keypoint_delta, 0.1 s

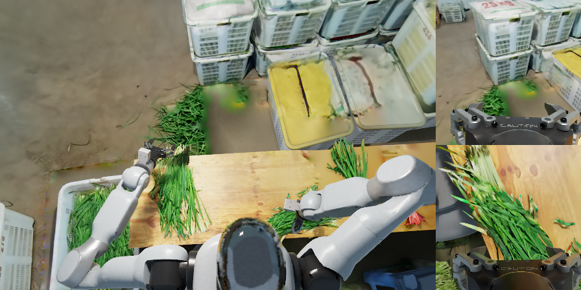R 320 1274 184, 0 100 0, 29 0 96, 101. L -274 1169 533, 22 55 80, 96 2 -28, 101. Camera 1371, -2 92 40, 100 2 0

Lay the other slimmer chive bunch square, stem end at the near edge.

R464498489514500492487500507
